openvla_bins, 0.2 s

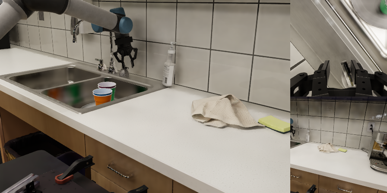R -92 -171 1657, 18 93 33, -98 21 -6, 34. Camera 429, 0 -95 -31

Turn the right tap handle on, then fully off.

128 129 128 128 128 128 102
